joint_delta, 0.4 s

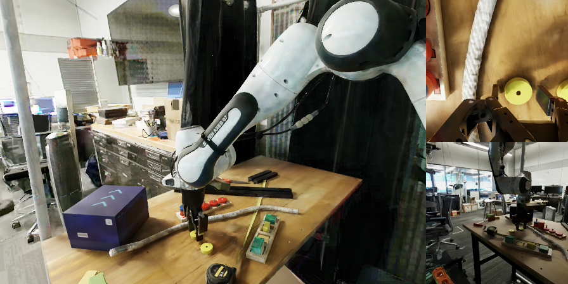R joints -8 28 16 -114 -10 140 -62, 604 87 12, 0 0 -100, -97 23 0, 49. Camera 93 461 471, 71 -65 -25, -68 -73 -5

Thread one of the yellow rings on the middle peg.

R499496500497501499499500
